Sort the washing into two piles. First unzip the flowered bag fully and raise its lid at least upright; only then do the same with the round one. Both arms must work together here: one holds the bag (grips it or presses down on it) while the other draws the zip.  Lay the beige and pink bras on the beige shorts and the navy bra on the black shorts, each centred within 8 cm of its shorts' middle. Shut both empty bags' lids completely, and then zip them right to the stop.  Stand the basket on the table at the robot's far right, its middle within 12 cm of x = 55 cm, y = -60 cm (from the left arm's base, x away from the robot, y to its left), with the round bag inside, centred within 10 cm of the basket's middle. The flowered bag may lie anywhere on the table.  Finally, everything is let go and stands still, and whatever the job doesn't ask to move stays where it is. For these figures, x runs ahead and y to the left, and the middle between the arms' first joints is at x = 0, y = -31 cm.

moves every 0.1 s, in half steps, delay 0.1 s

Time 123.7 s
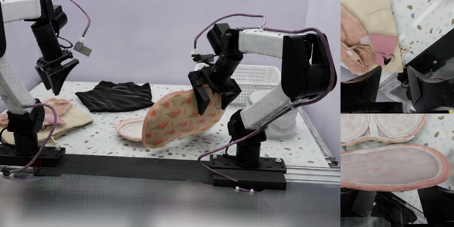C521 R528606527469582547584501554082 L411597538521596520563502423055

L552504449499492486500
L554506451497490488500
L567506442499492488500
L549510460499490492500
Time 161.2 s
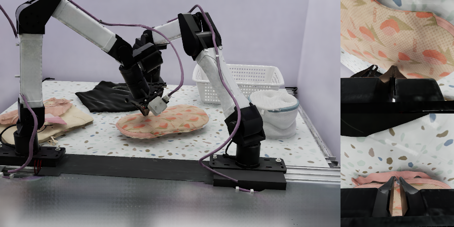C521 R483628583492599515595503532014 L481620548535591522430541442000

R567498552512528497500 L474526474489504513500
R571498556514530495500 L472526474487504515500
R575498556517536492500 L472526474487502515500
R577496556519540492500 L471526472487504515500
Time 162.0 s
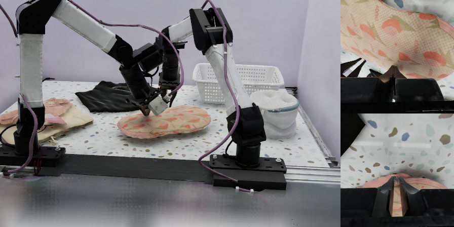C521 R498628588497598518600505492014 L482620548536591522430542442000

R583498529519550484500 L470526473487502517500
R580498521515550485500 L468526475489502517500
R579498511511546487500 L468524475489502517500
R577500503509544487500 L468524477489502517500
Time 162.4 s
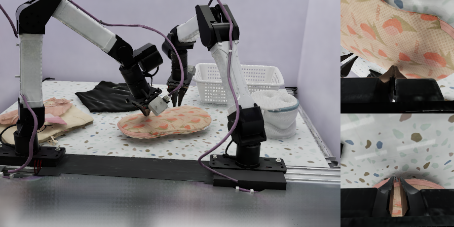C521 R507628589505597522595503468014 L482620547536591522430542442000

R570500496507538489500 L468524477489502517500
R562500495505532490500 L466524477489502517500
R552500495505524490500 L468526477489502517500
R538502501505516490500 L466524477489502517500
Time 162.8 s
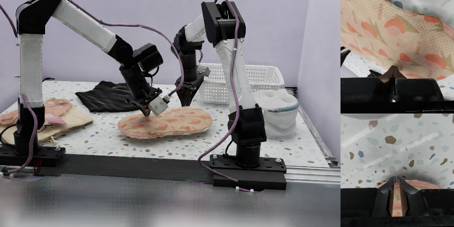C521 R515628587510597522586502449014 L482620547537591521430542442000

R532502499503512490500 L466526477489502517500
R530502497503508490500 L466526479489502517500
R532502495501508490500 L466526479489502517500
R533502491501510492500 L466526479489502517500
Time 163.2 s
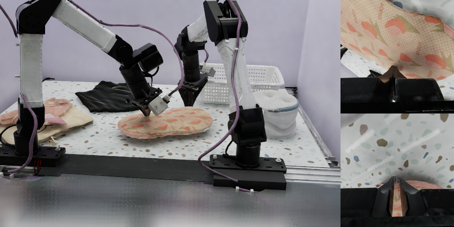C521 R518628586513597522582502443014 L483620547537591521430542442000

R534502493501510492500 L466524479489502517500
R531504491501508492500 L466526479489502517500
R526504496501504492500 L466526479491500517500
R520504500499500492500 L466526481491500517500
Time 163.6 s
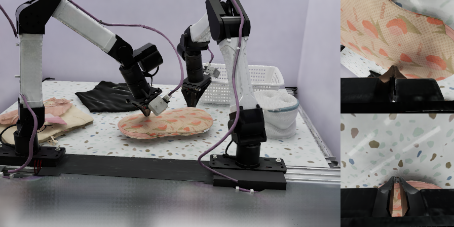C521 R520628584514597521578502437014 L483620547537591521430542442000

R516504503499496490500 L464526481491500517500
R516504503499496490500 L464526481491500517500
R516504505499496490500 L464524481491500517500
R516504505499496492500 L464526481492500519500
R514504503499496492500 L464526481492500519500
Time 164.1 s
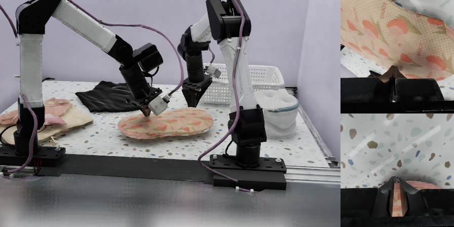C521 R521628584515597521577502437014 L483620547537591520430542442000

R514504503499496492500 L466524481491500517500
R514504503499496492500 L464524481491500517500
R512504503499496492500 L464526481491500517500
R510502505499498494500 L464526481491500517500
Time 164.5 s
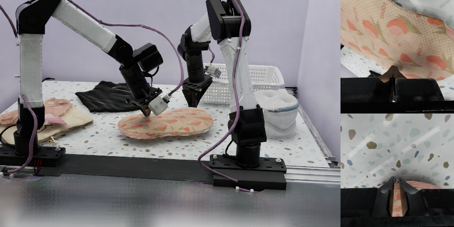C521 R521628584516596521578501437014 L483620547537591520430542442000

R506502505 L464524481491500517500
R506502505 L464526481492500519500
R505502508 L464526481491500517500
R503504508 L464526481492500519500
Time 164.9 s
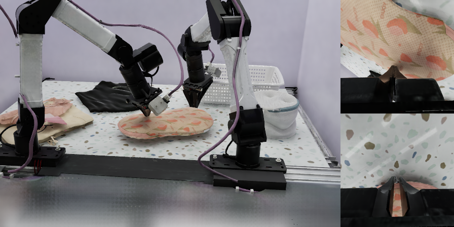C521 R522628583517596521578499438014 L483620547537591520430542442000

R501504508 L464526481491500517500
R499504508 L466526481491500517500
R499504506 L466526479489502517500
R499504506 L466526479489502517500
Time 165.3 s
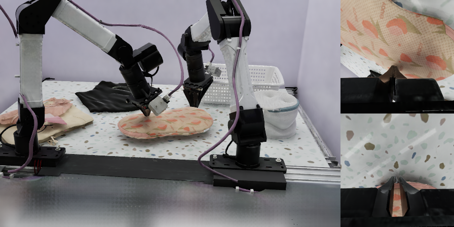C521 R522627584518596521579499438014 L483620547537591521430542442000

R500504504 L466526479489502517500
R498504504 L466526479489502517500
R498504504 L466526479489502517500
R498504504 L466526479489502517500
R498504504 L466526479489502517500
R498502502 L466526479489502517500
L466524479489502517500
L466526479489502517500
L466524479489502517500
L466526479489502517500
L466526479489502517500
L466524477489502517500
R500500500 L500500500500500500500
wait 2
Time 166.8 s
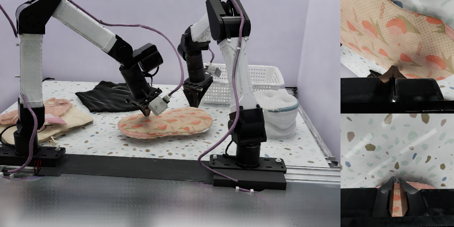C521 R522628584518596521578499438014 L482620547537591521430542442000

hold
R502500496
R501500494
R501500494
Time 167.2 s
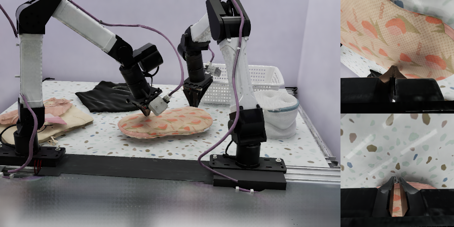C521 R522628585518596522578500438014 L482620547537590522430542442000

R501500494
R501500494
R501500494
R501500494
R501500494498498500490 L499480494496502504490
R501500494 L501456492497504508500
R488498503498486500490 L507458483492510523500
R477494512498474500490 L519460482490514529500
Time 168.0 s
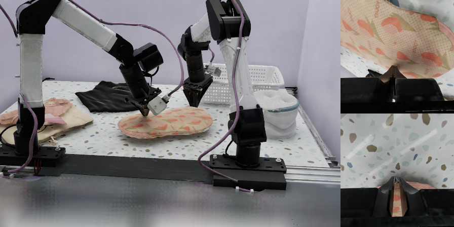C521 R522628585518596522578500438013 L480620546531593519428536441000

R462494519498460500490 L537464487493518531500
R448496523496450500490 L543466482494522529500
R438502521496444500490 L540468480495526531500
R429506516494442503490 L538472479495526531500
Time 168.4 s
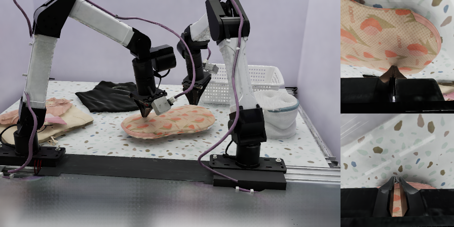C521 R521627588517595525584499446013 L481620543511599509420514442000

R438506505492454503490 L535472489498522518500
R449506496490464505490 L532470497502518504500
R463506489490474505490 L528470504505514494500
R469506485488480505490 L535478507507512487500
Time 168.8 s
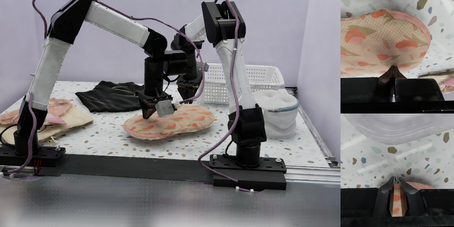C521 R517627591515595529591499459013 L480621540495600503416497447000

R469506485488482505490 L545488512511510483500
R468506483488484505490 L549494514510510481500
R470506483488486505490 L549500514510510481500
R478504480490488505490 L547504514510510481500
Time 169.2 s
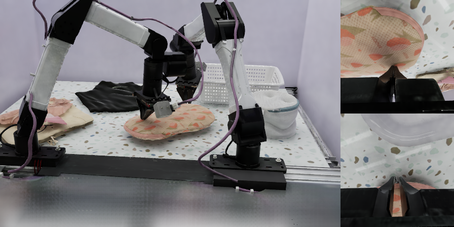C521 R515627592513595529593499463013 L479621539492600502415495447000

R484504479490494505490 L545508512509510483500
R490502481492496503490 L543514510507510483500
R492502483492498503490 L541518508505510484500
R493500485494500503490 L541518508505510486500
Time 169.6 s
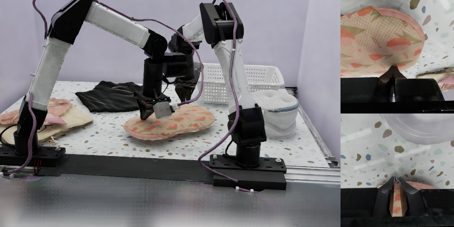C521 R514627592512595529594499466013 L479621539492600503415495447000

R495500486 L541518508505510486500
R497500492 L543518510505508486500
R500498496 L543518510505508486500
L543518512505508484500
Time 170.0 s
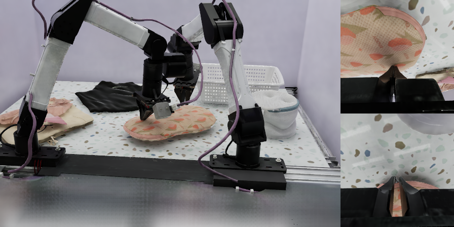C521 R513628590511596527595498468013 L479621538492600503415495448000

L543518512505508484500
L543518512505508484500
L543518512505508484500
L543518512505508484500
L543518512505508484500
L543518512505508484500
L543518512505508484500
L543518512505508484500
L543518512505508484500
R500500500500500500490 L500500500500500500500
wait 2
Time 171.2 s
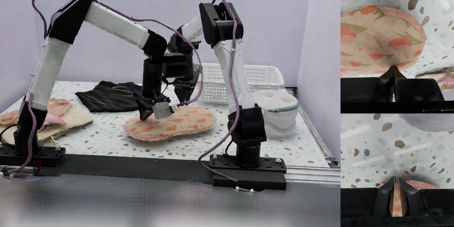C521 R513628590511596526594498467013 L479621538492600503415494448000

L506502501
L508502501
L508502501
L508502501
L508502501
L508502501
L508502501
L508502501
L510488503
L512472505501502494500
L525472514505504490500
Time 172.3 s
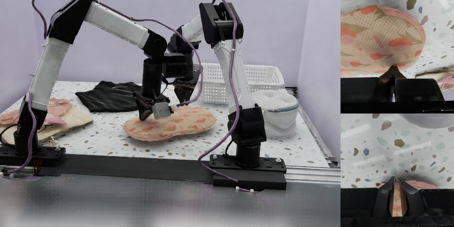C521 R513628589510596525594499466013 L478621538491600502415494448000

L540474523507508483500
L563476537514510473500
L580476545517512466500
L582476547517514464500
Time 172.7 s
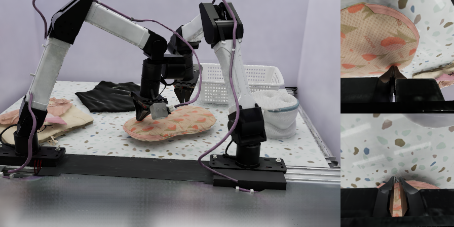C521 R513628589510596525594499467013 L476621537487599500415489448000

L582476545517512464500
L580476545517512464500
L580476543517510464500
L580476543517510466500
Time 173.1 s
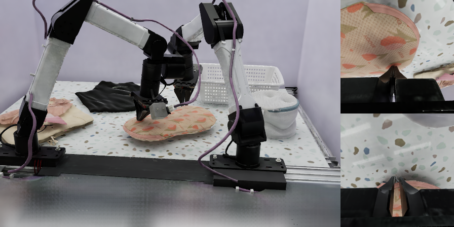C521 R513628589510596525595499468013 L476621537487599500414489450000

L580482541517508466500
L580488541517508466500
L580494541517508466500
L578500541517508466500
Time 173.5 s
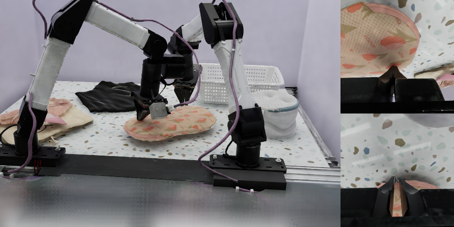C521 R513628589510596525595499468013 L476621537488599500414489450000

L578500539517506466500
L576500540517506466500
L576500540515506467500
L573506536515506469500
L571510534514506471500
L569514532512506471500
L569512532512506471500
L571512532512506471500
L571512532512506471500
L569512532512506471500
L571512532512506471500
L571512532512506471500
L571512532512506471500
L569512532512506471500
L569512532512506471500
L571512532512506471500
L569512532512506471500
L569512532512506471500
L571512532512506471500
L500500500500500500500
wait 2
L504502502
L504500502
L504502502
L504500502
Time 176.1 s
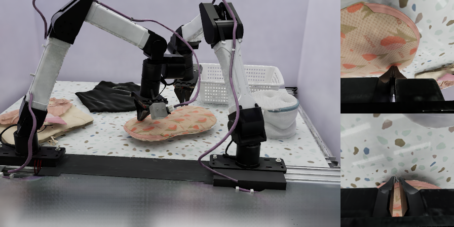C521 R513628589510596525595499468013 L476621537488599501414490451000

L504500502
L504502502
L504484502
L504466502
L513456507503498494500
L527448514509496487500
L555452529518494474500
L565462536523492468500
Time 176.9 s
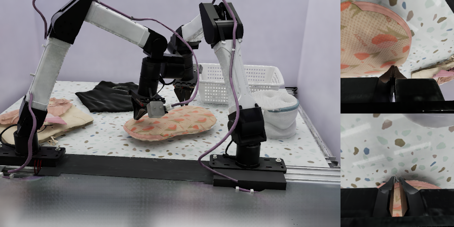C521 R513628589510596525594499467013 L473620536483599498414484451000

L568470538525492466500
L563470537525494468500
L561470537523494468500
L557472535523494470500
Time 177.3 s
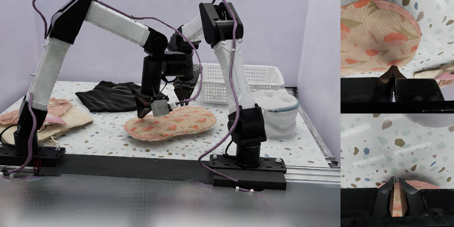C521 R513628589510596525594499467013 L477619538489599502415491447000

L555472535523494470500
L555472533523494470500
L553472534523494470500
L553470534523494470500
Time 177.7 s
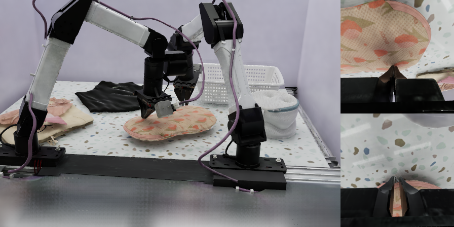C521 R513628589510596525594499467013 L480620540493600505416497446000

L549468530522496472500
L545464528520496474500
L542464524518498476500
L542464522516498477500
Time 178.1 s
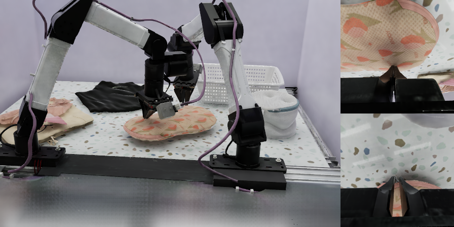C521 R513628589510596525594499467013 L481621541495600508417501444000

L540464521516498477500
L540464521514498477500
L538464519514500479500
L529468514511500483500
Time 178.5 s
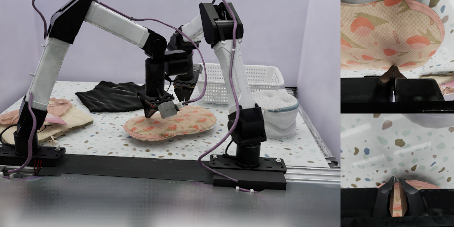C521 R513628589510596525594499467013 L483620543499599511418506444000

L521478508507500489500
L512488503504500496500
L508496499
L506498499
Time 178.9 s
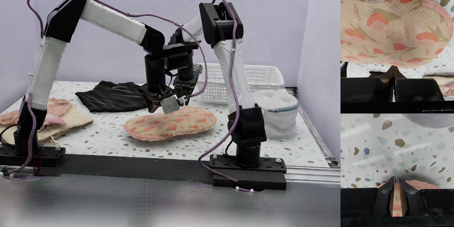C521 R513628589510596525594499467013 L486617544505599515418513444000

L504498500
L504498502
hold
hold
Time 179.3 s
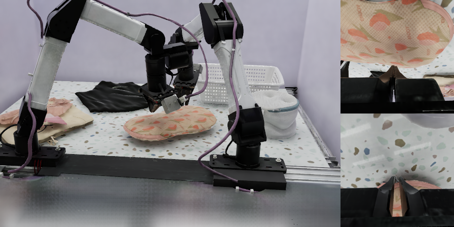C521 R513628589510596525594499467013 L487616544506599515418514444000

L496506498
L494508499
L494508499
L494508499
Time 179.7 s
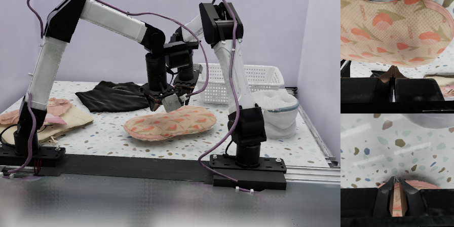C521 R513628589510596525595499467013 L487616544507599516418514444000

L496508498
L496508498
L498506500
L498504500
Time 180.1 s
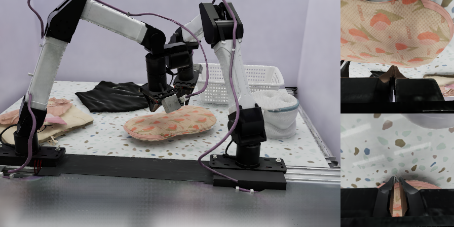C521 R513628589510596525595499467013 L487616544506599515418513444000

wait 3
L498512500
L498522500
L498524500
L498530500
L498532500
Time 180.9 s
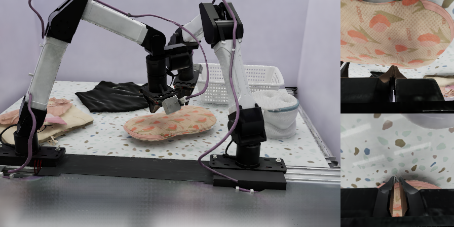C521 R513628589510596525595499467013 L487617544505599515418513444000

L498532500
L498530500
L498530500
L498530500
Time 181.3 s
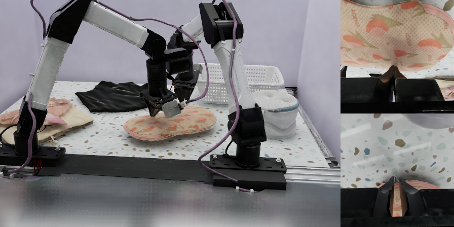C521 R513628589510596525595499467013 L487620544505599515418513444000

L498526500
L496524498
L496524498
L496524496
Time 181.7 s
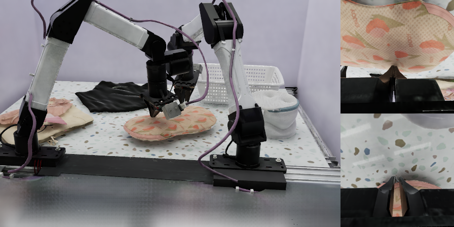C521 R513628589510596525595499467013 L487621545505599516418514444000

L496524496
L496522496
L496522496
L496522496
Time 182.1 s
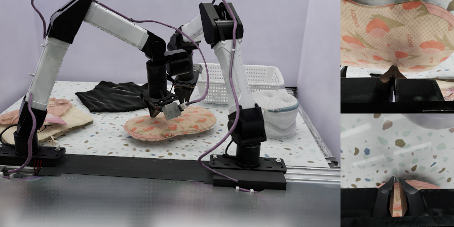C521 R513628589510596525595499467013 L487621545505598517418514444000

L496522496
L494522497
L496522496
L496522496
L494522497
L496522496
R514500501500502500509 L489528491494500505509
R530500499 L483532485491500509500
R544500498502502500500 L483532485491500509500
R552500493 L483532485491500509500
R563500488502514500500 L483532485491500509500
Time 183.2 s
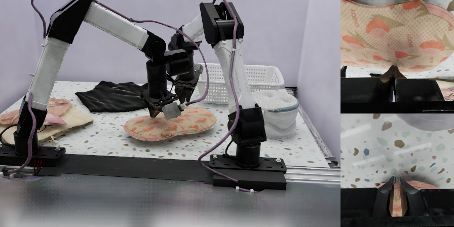C521 R514628590509596526595500467014 L487621545505598517418514444000

R565500482500526500500 L483532485491500509500
R562502477498534498500 L483532485491500509500
R560500473498538498500 L483532485491500509500
R559500467498538498500 L485532485491500509500
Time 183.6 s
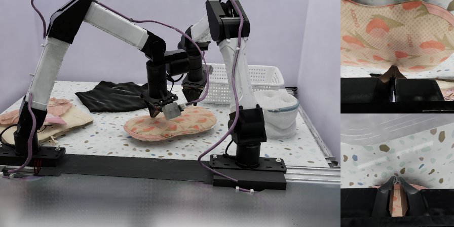C521 R521628588511596526591501459014 L487621545505598517418514444000

R559500463498540496500 L483532485491500509500
R559502459498540496500 L483530485491500509500
R554502455496538496500 L483530485491500509500
R552502451496538496500 L483532485491500509500
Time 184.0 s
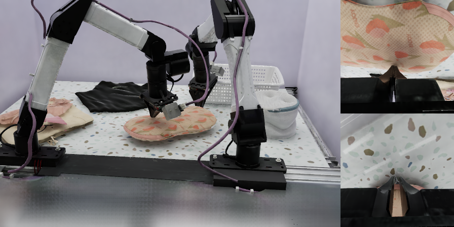C521 R527628586514596525585502447014 L487621545505598517418514444000

R550502447496538496500 L483530485491500509500
R547504444496536496500 L483530485491500509500
R545504442494536497500 L483530485491500509500
R532504451494526499500 L483530485491500509500
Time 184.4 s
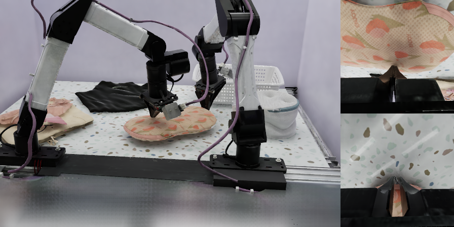C521 R534628581518595523574502433014 L487621545505598517418514444000

R528504451492524499500 L483530485491500509500
R526504452492522499500 L483530485491500509500
R526504450492522499500 L483532485491500509500
R520504454492516499500 L483530485491500509500
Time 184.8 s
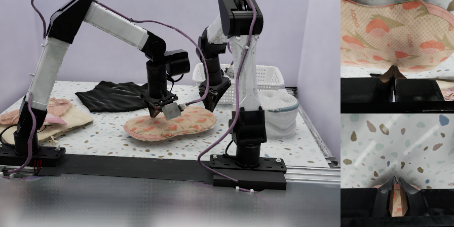C521 R536628578521595522568502427014 L487621545505598517418514444000

R516506456492514499500 L483530485491500509500
R514506457492512499500 L483530485491500509500
R514506455492512499500 L483530485491500509500
R514506453490514501500 L483530485491500509500
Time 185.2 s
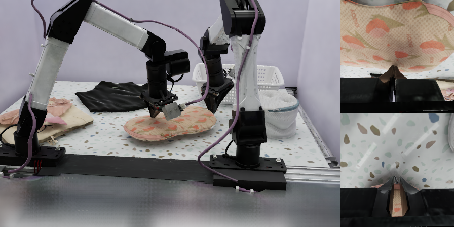C521 R539628575523595521563502423014 L487621545505598517418514444000

R514506453490514501500 L483532485491500509500
R510506457490510501500 L483530485491500509500
R509506461490508501500 L483530485491500509500
R507506465490506501500 L483530485491500509500
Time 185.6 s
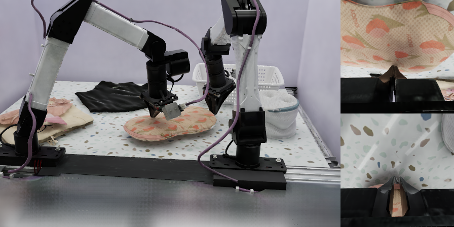C521 R540628573524595521560502420014 L487621545505598517418514444000

R505506467490506501500 L483530485491500509500
R505506467490504501500 L483532485491500509500
R505506467490504501500 L483532485491500509500
R503506470490504501500 L483530485491500509500
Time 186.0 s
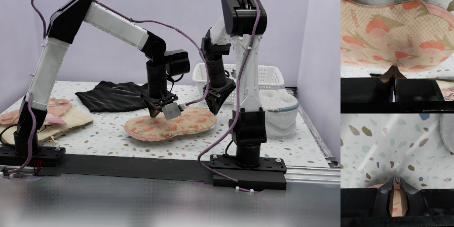C521 R540628573524595521560502420014 L487621545505598517418514444000

R502506474492502503500 L483530485491500509500
R500504480492500503500 L483530485491500509500
R499504486494500503500 L483530485491500509500
R495504492 L483530485491500509500
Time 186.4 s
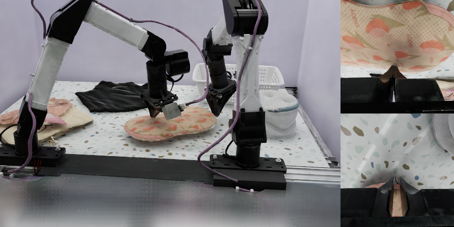C521 R541628570525595518558501418014 L487621545505598517418514444000

R494504499 L485530485491500509500
R494502503 L483530485491500509500
R496502504 L483530485491500509500
R496502504 L483530485491500509500
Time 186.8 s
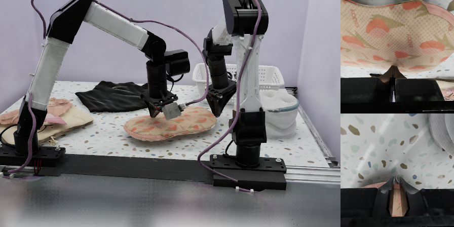C521 R542628569525596516557499418014 L487621545505598517418514444000

R496502504 L483530485491500509500
R496502504 L483530485491500509500
R496502504 L485530485491500509500
R496502504 L483530485491500509500
R496502504 L483530485491500509500
R496502504 L483530485491500509500
R501502490502508498500 L483530485491500509500
R504502478504516496500 L483530485491500509500
R509502463505524492500 L483530485491500509500
R510502455505528490500 L485530485491500509500
R510502451505530488500 L483530485491500509500
R508502451503530490500 L483530485491500509500
